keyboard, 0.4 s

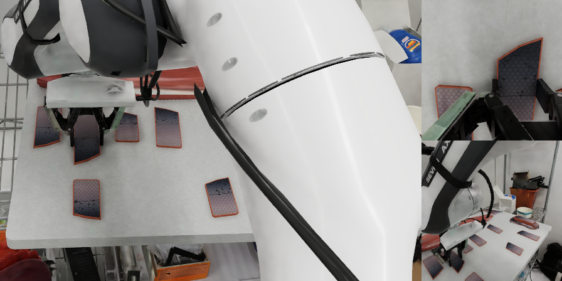R -138 706 804, 1 100 0, -98 1 -19, 47. Camera 744, 8 64 76, 99 -13 0

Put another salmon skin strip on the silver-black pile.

> d2 r43 x40
